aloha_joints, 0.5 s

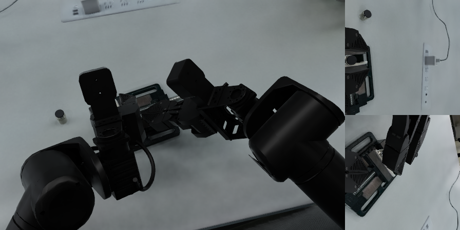R joints -24 -22 29 -104 -9 56 35, 541 -16 45, 42 61 -67, 83 -56 0, 0. L joints -29 18 -36 -105 74 45 72, 563 53 88, 72 4 -69, 6 -100 0, 31. Camera 155 24 780, 46 -10 -88, -22 -98 0
[-0.511, 0.310, -0.632, -1.830, 1.295, 0.793, 1.265, 0.29, -0.422, -0.382, 0.514, -1.811, -0.149, 0.973, 0.619, 0.00]

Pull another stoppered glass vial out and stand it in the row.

[-0.488, 0.311, -0.659, -1.799, 1.246, 0.753, 1.228, 0.00, -0.419, -0.381, 0.516, -1.803, -0.146, 0.966, 0.618, 0.00]
